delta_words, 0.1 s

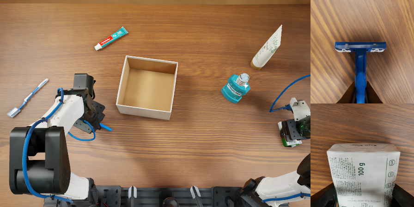R 471 904 179, 0 100 1, 99 0 12, 52. L -212 912 221, 0 100 0, 43 0 90, 9. Camera 927, 0 95 30, 100 0 0

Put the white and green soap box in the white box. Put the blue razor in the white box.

R tipaway 0 close 11 L right 0 close 9
